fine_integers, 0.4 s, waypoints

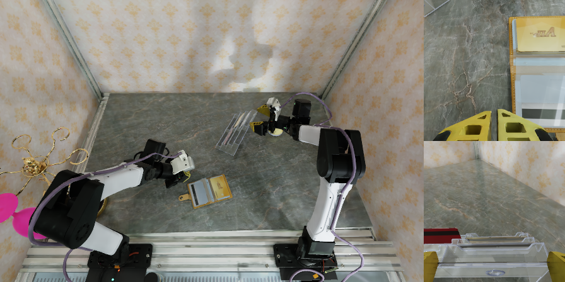R 510 -177 115, 43 87 -23, 89 -45 -4, 85. L 274 96 45, 22 -68 -69, -96 -30 -2, 0. Camera -100 21 829, 56 -2 -83, 0 -100 2
51006,-17652,11464,-17614,-10376,-13547,8452,27446,9625,4549,20381,-15124,8781,0

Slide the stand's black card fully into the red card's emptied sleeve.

50536,-18663,16074,-17453,-10534,-13711,7912,27141,9954,1864,20465,-15048,8465,0
